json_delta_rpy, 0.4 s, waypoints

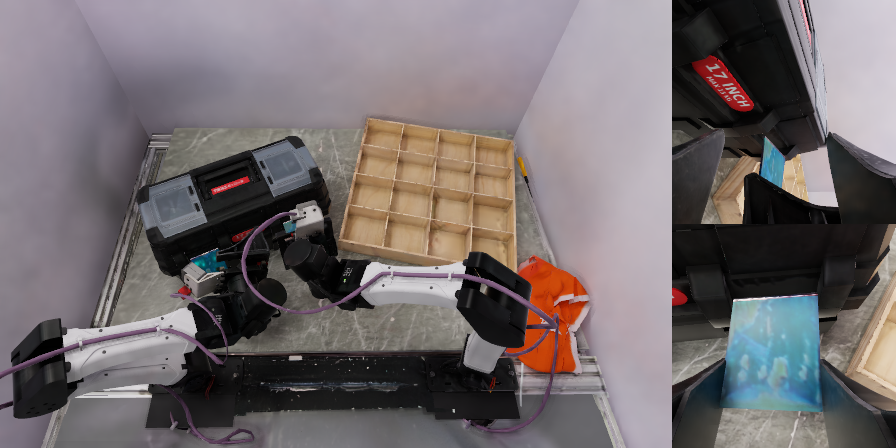R 270 72 150, 89 30 -34, 33 -94 3, 65. L 234 177 191, 95 29 -10, 17 -25 95, 78. Camera -178 11 956, 52 -2 -86, -1 -100 1

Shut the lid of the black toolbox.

{"right": {"position": {"x": -0.1, "y": -0.7, "z": -1.3}, "grip": 0.97}, "left": {"position": {"x": 0.0, "y": 0.1, "z": 0.6}, "rotation": {"roll": -0.2, "pitch": -0.1, "yaw": 0.0}, "grip": 0.89}}
